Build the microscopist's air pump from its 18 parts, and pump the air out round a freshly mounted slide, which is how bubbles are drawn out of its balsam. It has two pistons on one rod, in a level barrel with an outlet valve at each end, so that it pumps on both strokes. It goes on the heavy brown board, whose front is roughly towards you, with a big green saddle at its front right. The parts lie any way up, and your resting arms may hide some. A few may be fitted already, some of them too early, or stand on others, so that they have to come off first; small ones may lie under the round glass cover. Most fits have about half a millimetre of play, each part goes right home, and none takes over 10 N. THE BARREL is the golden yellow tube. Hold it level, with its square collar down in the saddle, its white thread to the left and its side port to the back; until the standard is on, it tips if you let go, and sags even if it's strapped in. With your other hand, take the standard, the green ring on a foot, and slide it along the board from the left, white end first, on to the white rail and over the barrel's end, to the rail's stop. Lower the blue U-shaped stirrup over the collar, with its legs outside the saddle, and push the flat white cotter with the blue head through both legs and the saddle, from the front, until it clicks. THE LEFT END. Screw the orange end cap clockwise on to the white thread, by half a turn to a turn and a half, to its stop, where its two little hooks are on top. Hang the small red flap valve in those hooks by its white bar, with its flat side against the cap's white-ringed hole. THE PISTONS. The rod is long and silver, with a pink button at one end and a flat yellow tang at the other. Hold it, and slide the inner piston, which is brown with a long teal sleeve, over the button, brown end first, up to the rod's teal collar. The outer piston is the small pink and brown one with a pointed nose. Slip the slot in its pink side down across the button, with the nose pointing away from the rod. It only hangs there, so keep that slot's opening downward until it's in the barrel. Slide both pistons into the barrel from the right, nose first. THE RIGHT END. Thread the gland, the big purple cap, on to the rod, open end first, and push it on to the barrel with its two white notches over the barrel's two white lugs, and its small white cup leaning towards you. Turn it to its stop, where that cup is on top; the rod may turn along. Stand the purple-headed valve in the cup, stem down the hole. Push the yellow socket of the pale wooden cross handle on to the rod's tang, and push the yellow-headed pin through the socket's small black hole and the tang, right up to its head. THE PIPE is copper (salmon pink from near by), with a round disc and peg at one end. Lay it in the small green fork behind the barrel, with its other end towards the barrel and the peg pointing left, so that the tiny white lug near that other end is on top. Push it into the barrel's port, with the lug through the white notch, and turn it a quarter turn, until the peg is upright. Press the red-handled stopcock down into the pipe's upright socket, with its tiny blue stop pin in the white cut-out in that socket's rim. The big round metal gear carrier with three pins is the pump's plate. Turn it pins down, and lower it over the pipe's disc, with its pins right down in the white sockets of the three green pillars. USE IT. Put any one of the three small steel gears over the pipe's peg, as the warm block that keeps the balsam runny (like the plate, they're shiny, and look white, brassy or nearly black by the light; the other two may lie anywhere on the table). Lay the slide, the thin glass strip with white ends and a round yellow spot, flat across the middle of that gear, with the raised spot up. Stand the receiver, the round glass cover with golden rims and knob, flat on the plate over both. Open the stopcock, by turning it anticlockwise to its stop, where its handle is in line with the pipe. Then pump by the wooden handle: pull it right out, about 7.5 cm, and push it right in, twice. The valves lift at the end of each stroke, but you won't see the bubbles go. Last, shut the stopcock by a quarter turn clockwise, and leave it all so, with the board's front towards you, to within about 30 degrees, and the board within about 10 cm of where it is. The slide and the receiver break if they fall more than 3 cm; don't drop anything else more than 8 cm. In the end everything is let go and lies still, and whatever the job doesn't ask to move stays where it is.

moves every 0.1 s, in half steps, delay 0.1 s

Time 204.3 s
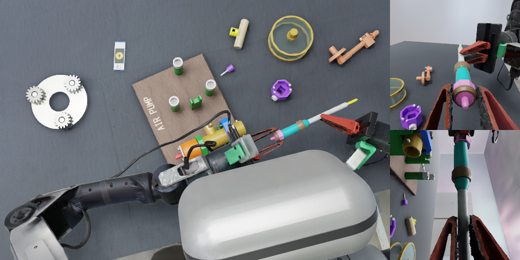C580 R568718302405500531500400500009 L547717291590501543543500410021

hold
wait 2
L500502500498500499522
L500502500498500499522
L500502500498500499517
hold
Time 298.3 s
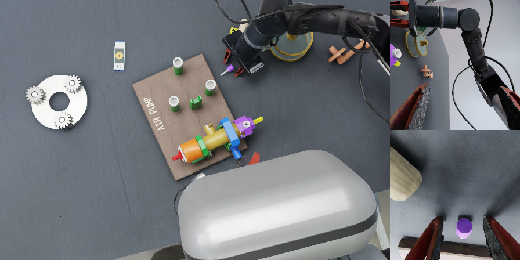C580 R523759340472595485559504419019 L532708280534504594518402498061

R502500499500500500481
R504500499500500500489
R502500499500500500489
R502500501500500500489
R502460501498502499490
R501418498
R500394508
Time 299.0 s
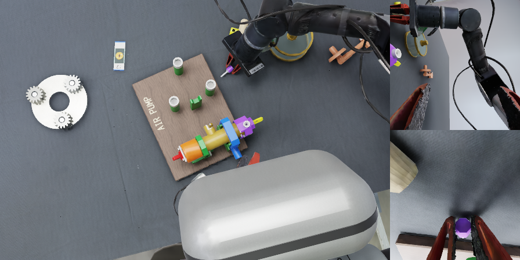C580 R523754338472595483559503419012 L532708280534504594518402498061

R502390515
R503396511
R504396509
R504434509
R502472509
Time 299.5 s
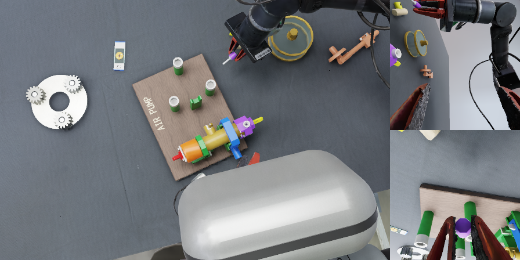C580 R523730340472595485559505419012 L532708280534504594518402498061

R503494503
hold
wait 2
L480500497
L440502486
L406500479
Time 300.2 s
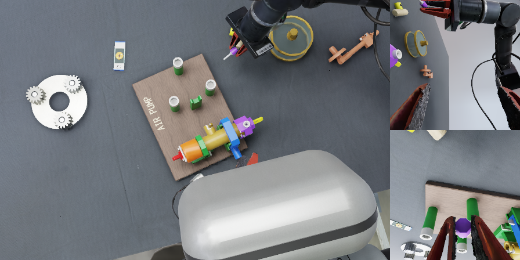C580 R523730340472595485559505419012 L528707279534504594516401498061

L412504481
L451504491
L482504497
hold
hold
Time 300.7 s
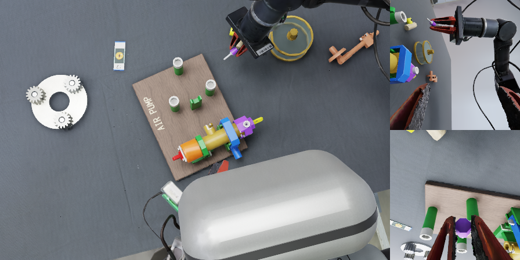C580 R523730340472595485559504419012 L517708276534505594518402499061

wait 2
R501504498502498499490
R507510498508490500490
R511516497516478502490
R518526494524468504490
R521532491530460506490
R523532485533452507490
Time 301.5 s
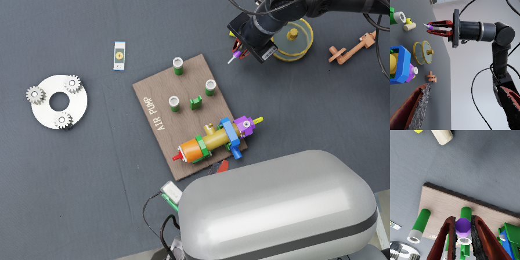C580 R526734339472596494575518436012 L517708276534505594518402498061

R524530479539446508490
R521524475543440509490
R519518466547434510490
R515508460551432511490
R513498452553432512490
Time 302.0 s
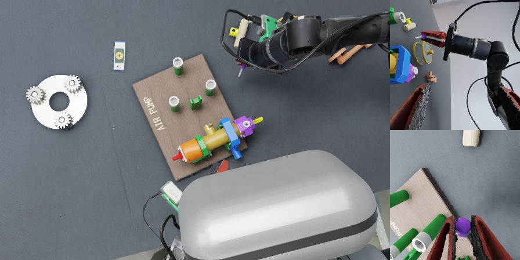C580 R530738333461591516592540499012 L517708276534505594518402498061

R509484444553434512490
R505472435554436514490
R504460431554438514490
R505452427554442514490
R502444428554448514490
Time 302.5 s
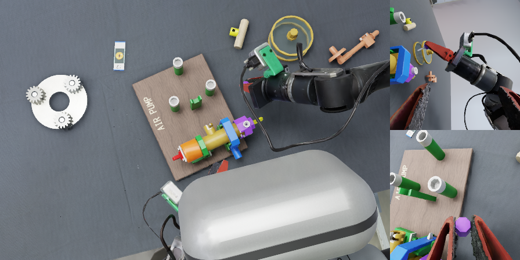C580 R529729318437572529566531568012 L517708276534505594518402498061

R502442430550456513490
R503442433544462514490
R505444441538468512490
R506452452532476511490
R503462464525482509490
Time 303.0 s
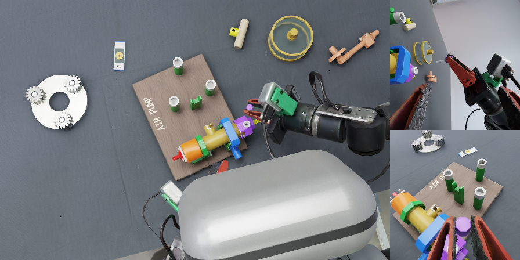C580 R530714303420552531538504593012 L517708276534505594518402498061

R502478476513490506490
R503492490506496502490
hold
hold
hold
